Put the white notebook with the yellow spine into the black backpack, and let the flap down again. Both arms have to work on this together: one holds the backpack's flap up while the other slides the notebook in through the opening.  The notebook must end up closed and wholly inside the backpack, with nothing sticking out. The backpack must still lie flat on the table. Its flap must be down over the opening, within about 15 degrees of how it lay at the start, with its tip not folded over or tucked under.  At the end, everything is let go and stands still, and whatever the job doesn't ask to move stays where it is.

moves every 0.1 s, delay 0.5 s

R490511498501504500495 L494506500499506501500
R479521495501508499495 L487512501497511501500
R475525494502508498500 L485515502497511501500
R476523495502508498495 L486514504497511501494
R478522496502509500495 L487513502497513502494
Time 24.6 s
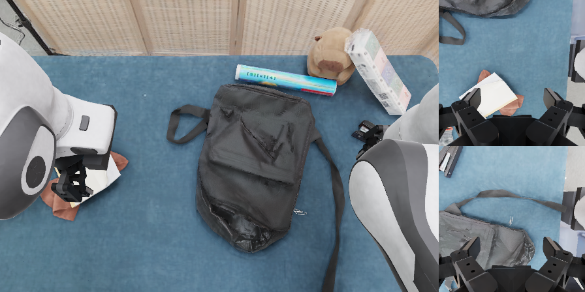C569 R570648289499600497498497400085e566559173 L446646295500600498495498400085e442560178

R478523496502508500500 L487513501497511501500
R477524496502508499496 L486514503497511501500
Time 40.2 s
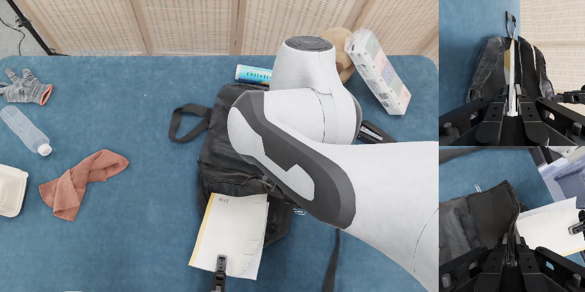C569 R532676295496592461448464422007e561553222 L506694260514528595504404527008e477560222

L506511527496499501493
L510512527495501501493
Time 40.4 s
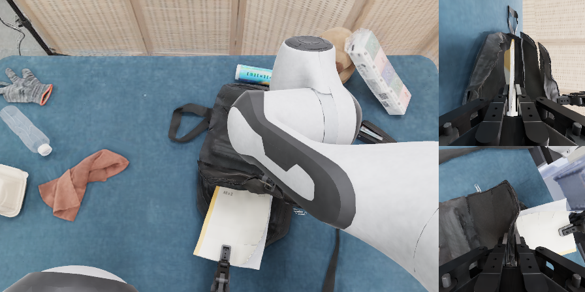C569 R532676295496592461448464422007e561553222 L507696266514529595504404529008e478561226

L507509522496500501493
L505509526495500502493
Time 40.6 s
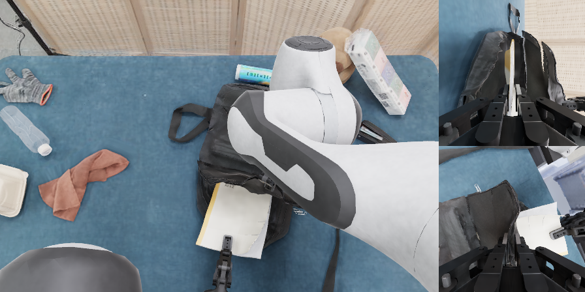C569 R532676295496592461448464422007e561553222 L509698271515531594505405531008e478561230

L509509525494501502493
L509509532493500501493
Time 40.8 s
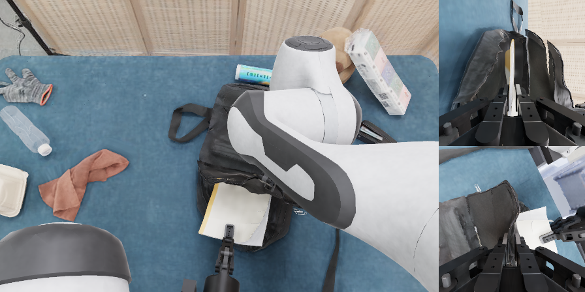C569 R532676295496592461448464422007e561553222 L510700276514534593505406533008e477562233

L508508535493499501493
L509508527495501501493
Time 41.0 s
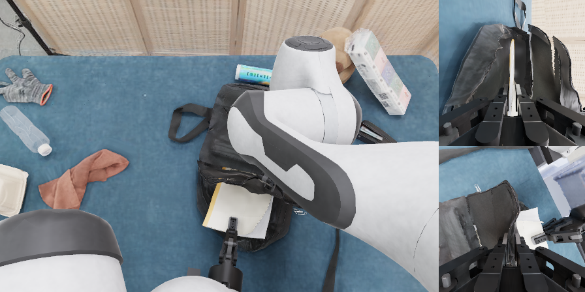C569 R532676295496592461448464422007e561553222 L512702283514537592505407537008e476562236

L508508522496501501493
L504507514
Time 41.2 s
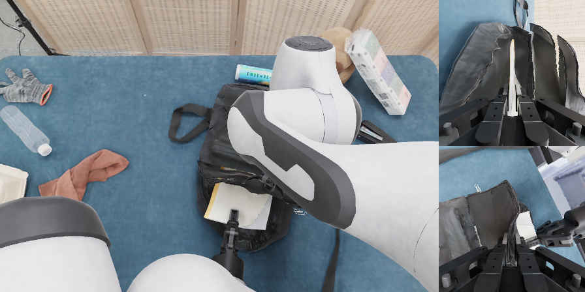C569 R532676295496592461448464422007e561553222 L514703286515540590506408540008e475562239

L503508512
L504508511498500501493
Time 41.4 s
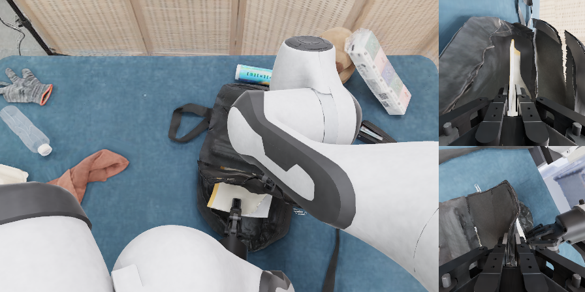C569 R532676295496592461448464422007e561553222 L515705294513544589506410544008e473563241

L504510513
L502507509
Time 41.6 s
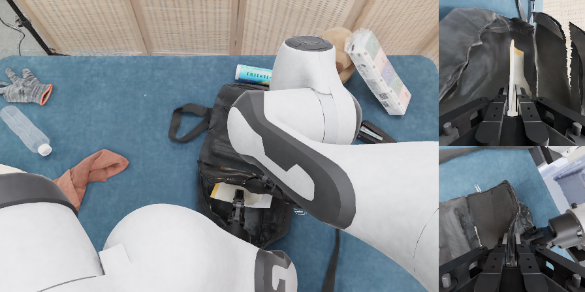C569 R532676295496592461448464422007e561553222 L517706299514546588507411546008e472563244

L501506505
L501506502
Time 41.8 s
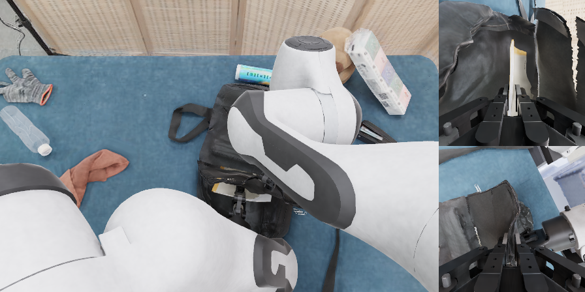C569 R532676295496592461448464422007e561553222 L517706301513547587507412547008e472564246

L502507505
L502508506499500500493
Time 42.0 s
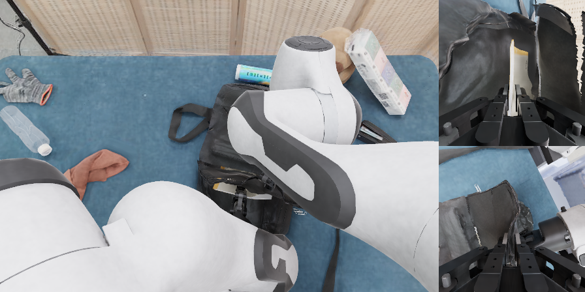C569 R532676295496592461448464422007e561553222 L518708304513549586507413548008e472565248

L502508506
L501508505
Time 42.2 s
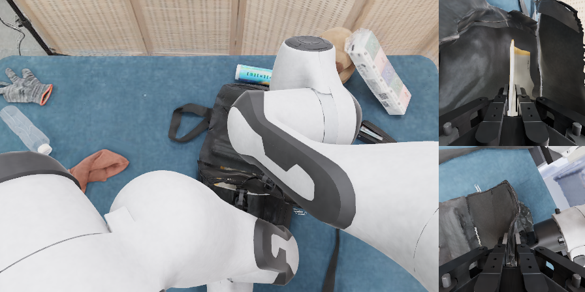C569 R532676295496592461448464422007e561553222 L518709305513549586508413548008e473566249

L501505503
L500503501
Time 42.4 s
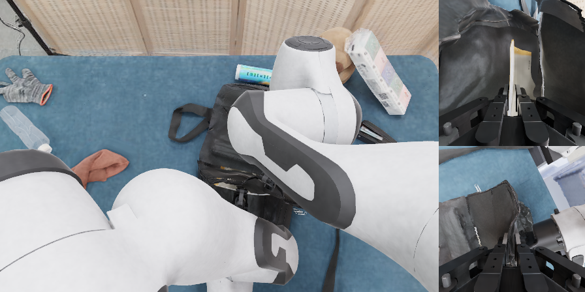C569 R532676295496592461448464422007e561553222 L518710306513549586508413548008e473567250

hold
L500502500
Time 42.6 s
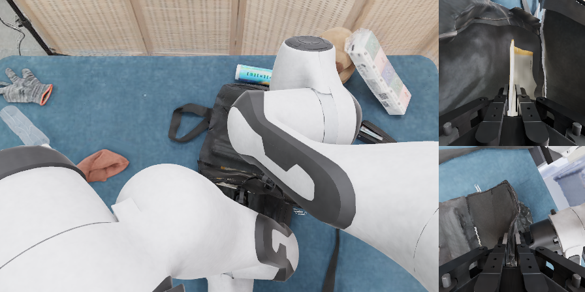C569 R532676295496592461448464422007e561553222 L519711307513549586508413548008e473568251

L500502500
L500502500
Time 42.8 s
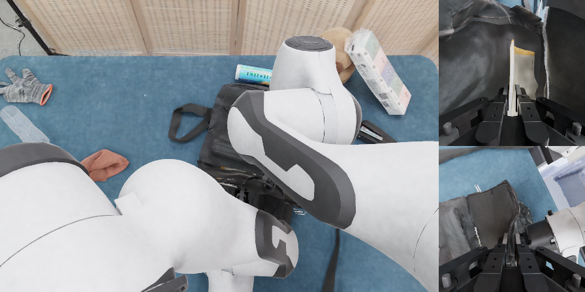C569 R532676295496592461448464422007e561553222 L519712308513549586508413549008e474568252

L500502500
hold
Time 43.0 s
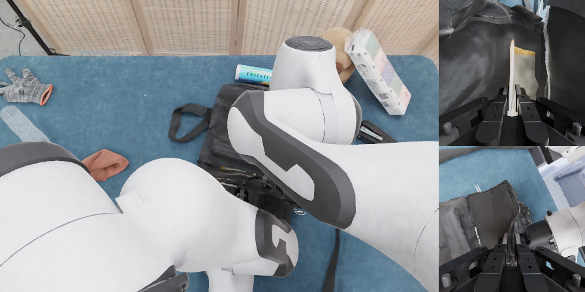C569 R532676295496592461448464422007e561553222 L519712308513549586508413549008e474568252

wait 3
L500500499499500500514
L500500499499500500514
L500500500500500500513
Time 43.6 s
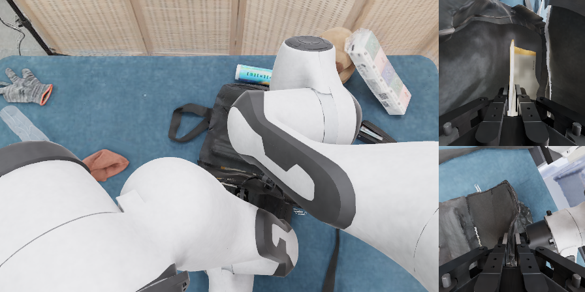C569 R532676295496592461448464422007e561553222 L519712308513549586508413549008e474568252

L500498501
hold
hold
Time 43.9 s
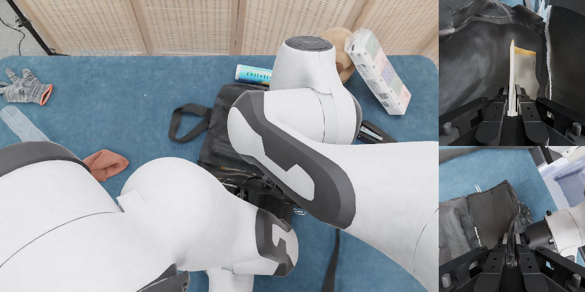C569 R532676295496592461448464422007e561553222 L519712308513550586508413549009e474569252

hold
hold
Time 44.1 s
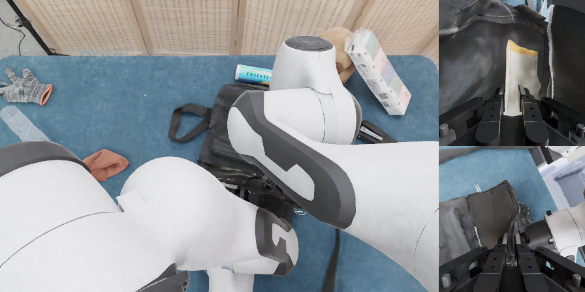C569 R532676295496592461448464422007e561553222 L519712308513550586508413549022e474569253

hold
hold
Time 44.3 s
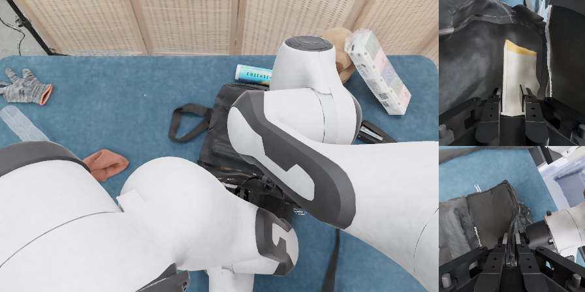C569 R532676295496592461448464422007e561553222 L519712308513550586508413549022e474569252

hold
L498495493
L497490486
L496485477
L497484474
L496484471
L495483469
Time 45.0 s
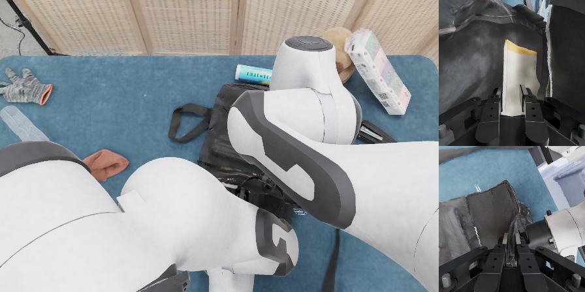C569 R532676295496592461448464422007e561553222 L519712308513550586508413549022e474568251

L495486475501500500500
R498504496505500499493 L495487475
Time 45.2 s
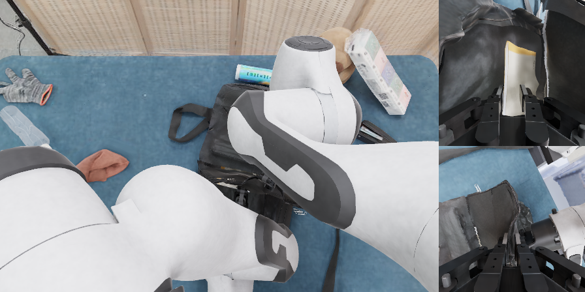C569 R532676295496592461448464422007e561553222 L518709303513550586508413549022e473565248

R497508492510500497493 L495489472502500499500
R496510488513500496493 L495487468
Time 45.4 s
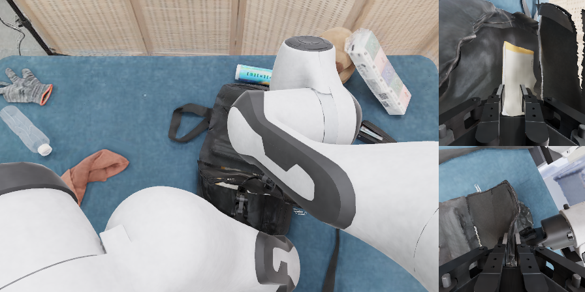C569 R532676295496592461448464422007e561553222 L518706297513550586508413549022e471562242

R496512486513500497493 L495486466503501499500
R497515488513501497493 L494489467503500500500
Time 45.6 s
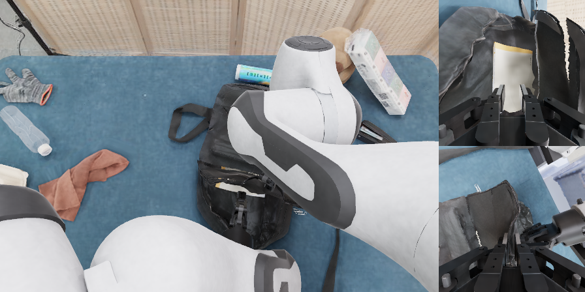C569 R532676295496592461448464422007e561553222 L517702291513549586508413548022e470560237

R497516489512501497493 L495491469503500500500
R497518488512500497493 L495492468503499499500
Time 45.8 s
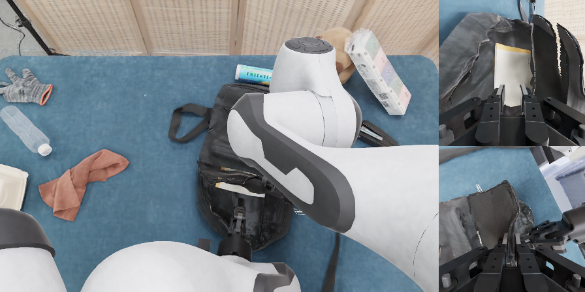C569 R532677295497594467448470420007e560553218 L516701286513549586508413548022e468558232

R497519489512500497493 L495492467504499499500
R498521489513500497493 L495493466504499499500
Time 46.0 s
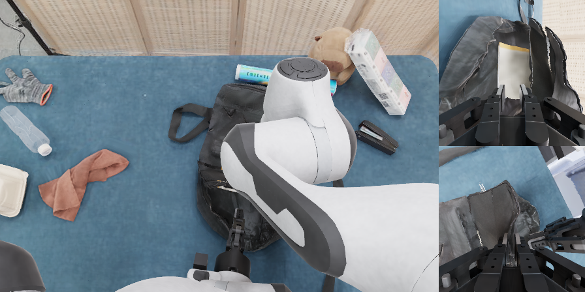C569 R531679292500597476447479418007e559552211 L515697279514547587508412546022e467556226

R497526488512500497493 L497496480
R498530488513500497493 L499499495
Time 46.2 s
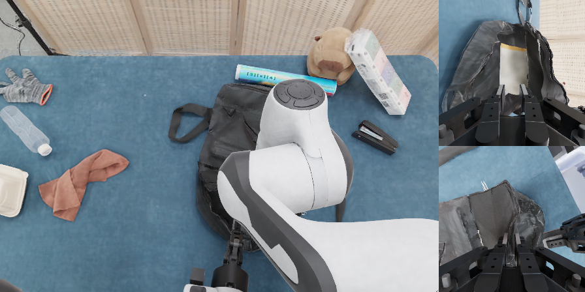C569 R530683290502599485446488416007e558552206 L514696273514545588508411544022e465555221

R499529492509500498493 L500501505
R500525495504500499493 L501502501
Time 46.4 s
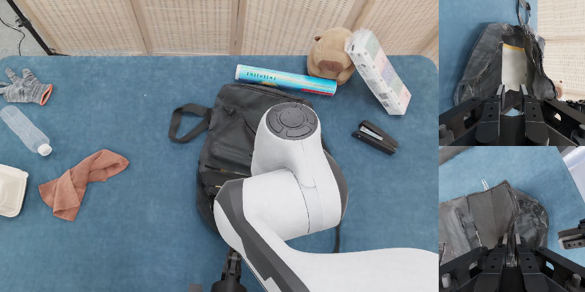C569 R530686288504600493446496416007e557552203 L512694266514543589507410542022e465555217

R500514501500501499514 L502501499
R500507502
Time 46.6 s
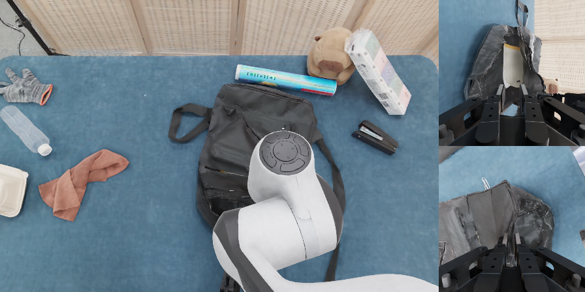C569 R529691286506600502446505416007e556553201 L512693260514540590506408540022e465555214

R499502500500500500526
R499502497500500500518
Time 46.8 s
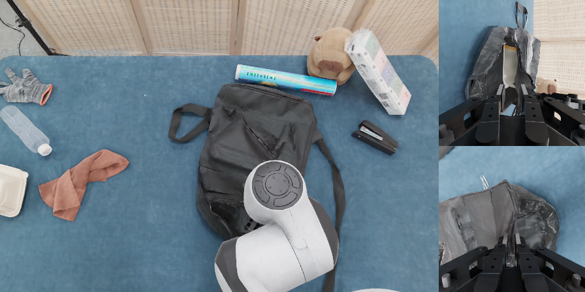C569 R529697283507599510447513416007e555553204 L511693262513540591506408540022e465555214

R499502496500500500535
R499502495500500500526
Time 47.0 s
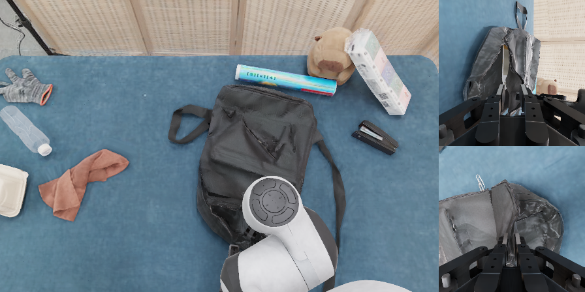C569 R529700283508599510446512416008e554553207 L512693261513540590506409540022e465555214

R498499495500500500534
R498496494500500500525
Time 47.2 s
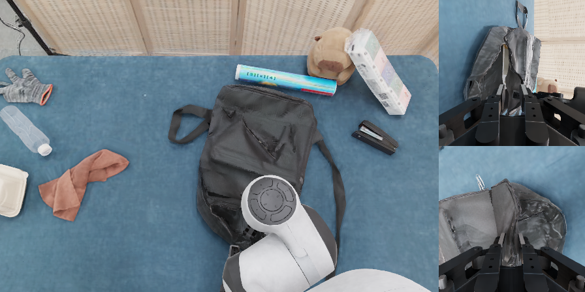C569 R529701283508599510446513417025e554553209 L512693261514541590506409540022e465555214

R499484494496500501516 L500500500500500500514
R500475494492500502507 L500500500500500500514
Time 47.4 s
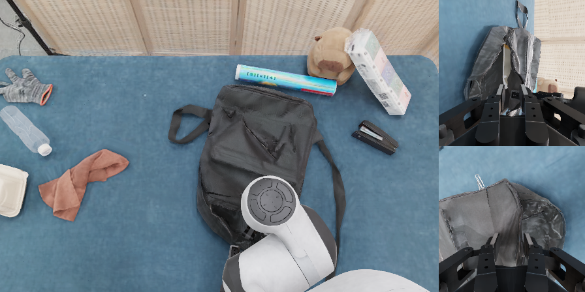C569 R529701283508599510446513417034e553553209 L512693261514541590506409540022e465555214

R502467498490500503500 L500500500500500500527
R505470500491500502500 L500500500500500500519
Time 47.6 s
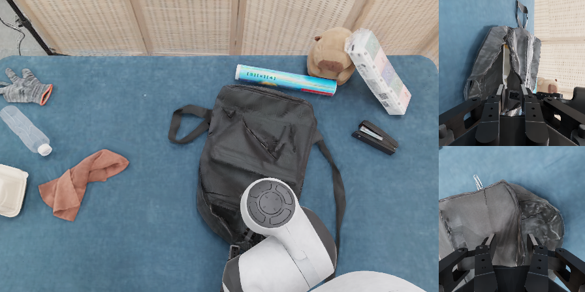C569 R528701282508599510446513417052e553553208 L512693261514541590506409540022e465555214

R506480500493500502500 L500500500500500500516
R506485501496500502500 L500500500500500500526
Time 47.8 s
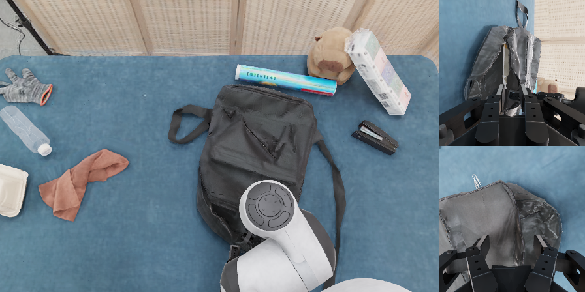C569 R528699281508599509446512416068e554553204 L512693261514541590506409540025e465555214

R507488500497500501500 L500500500500500500518
R509488500497500500500 L500500500500500500516
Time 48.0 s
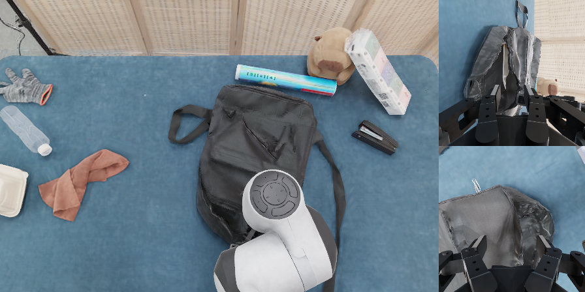C569 R528692281506600502446505416068e556553198 L512693261514541590506409540036e465555214

R506490501497499500500 L500500500500500500509
R505492502498499500500
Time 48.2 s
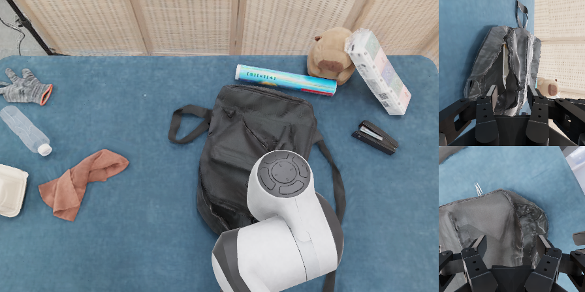C569 R530687281505600497446500416068e558553194 L512693261514541590506409540050e465555214

R506494501498500500500
R506494500
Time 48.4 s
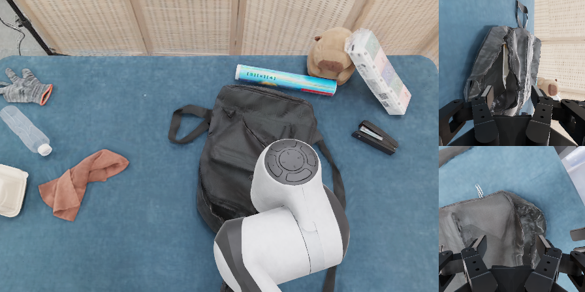C569 R531685281504600495446498416068e558554193 L512693261514541590506409540059e465555214

R505494501498500500500
R505494501
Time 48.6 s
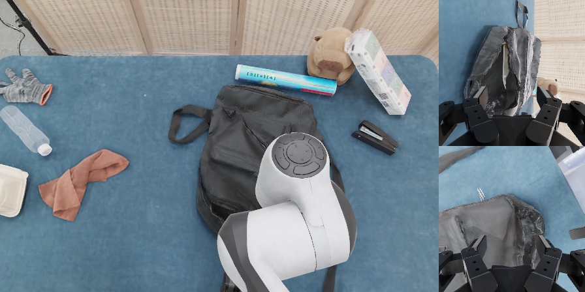C569 R532682282504600493446496416068e559554191 L512693261514541590506409540068e465555214

R504495501
R503498500
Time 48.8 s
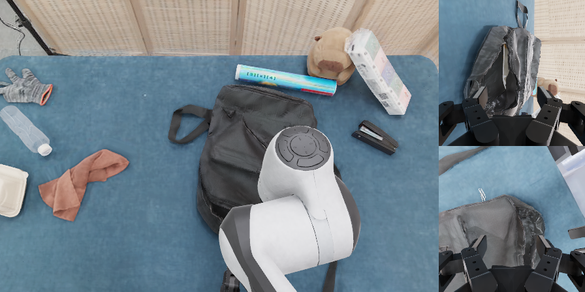C569 R533681282504600492446495416068e559554191 L512693261514541590506409540068e465555214

hold
hold
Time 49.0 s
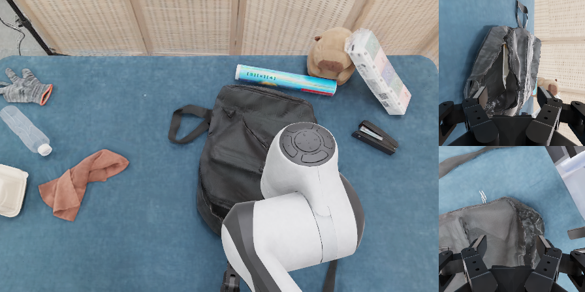C569 R534680282503600491446495416068e559554191 L512693261514541590506409540068e465555214

hold
hold
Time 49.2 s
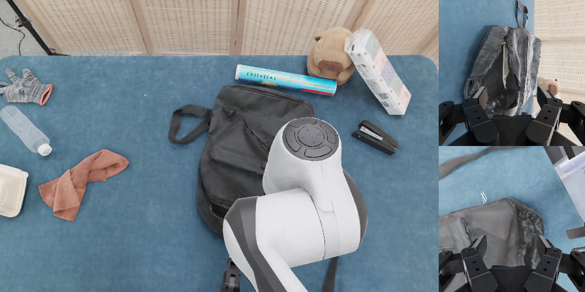C569 R535679283503600491446494416068e559554190 L512693261514541590506409540068e465555214

hold
hold
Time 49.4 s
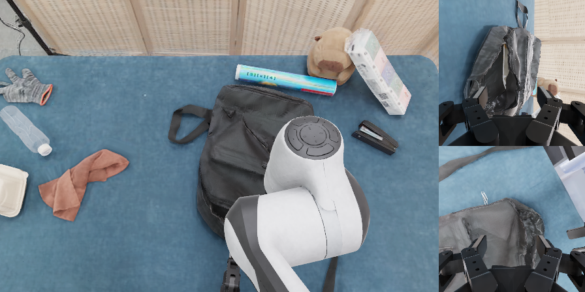C569 R535679283503600491446494416068e559554190 L512693261514541590506409540068e465555214

hold
hold
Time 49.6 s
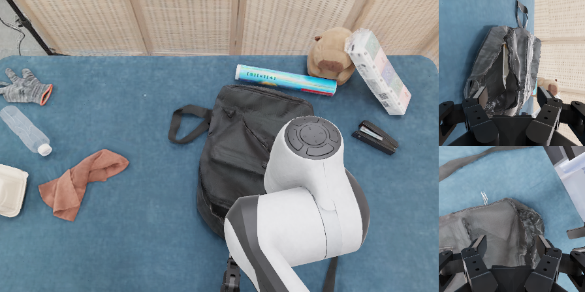C569 R535679282503600491446494416068e559554190 L512693261514541590506409540068e465555214

hold
hold
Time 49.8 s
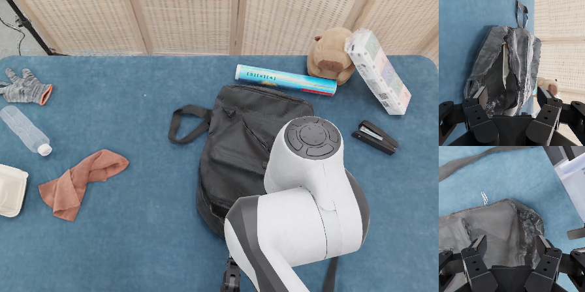C569 R535679282503599491446494416068e559554190 L512693261514541590506409540068e465555214

hold
hold
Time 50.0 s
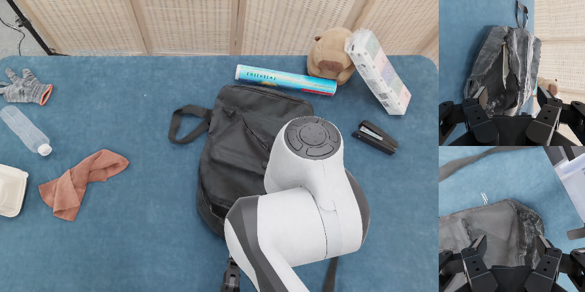C569 R535679282503599491446494416068e559554190 L512693261514541590506409540068e465555214

hold
hold
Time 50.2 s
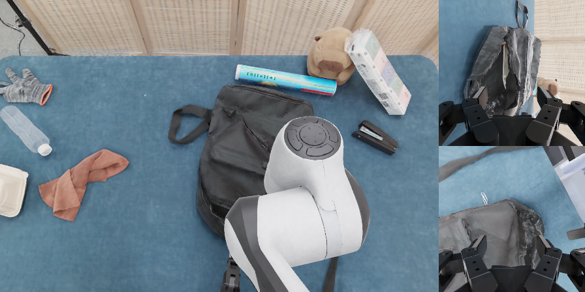C569 R535679282503599491446494416068e559554190 L512693261514541590506409540068e465555214

done
